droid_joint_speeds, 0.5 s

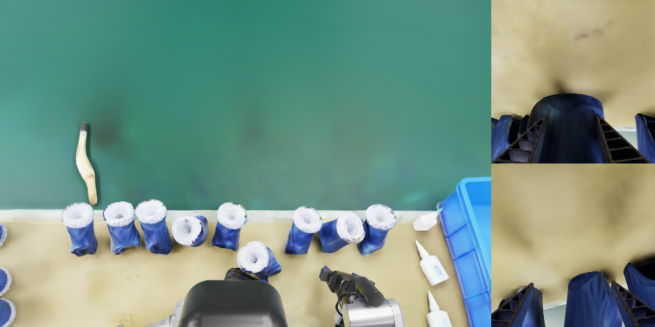R joints 22 -28 -12 -139 -31 75 112, 285 -330 50, 47 3 -88, 21 97 14, 83. L joints -20 14 -58 -120 -3 79 -134, 286 -89 34, 45 -37 -81, 47 87 -14, 54. Camera 17 -31 1277, 45 -2 -89, -1 -100 2

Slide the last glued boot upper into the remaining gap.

[0.00, 0.00, 0.00, 0.00, 0.00, 0.00, 0.00, 0.20, -0.13, -0.10, 0.19, 0.28, 0.15, -0.21, -0.01, 0.49]
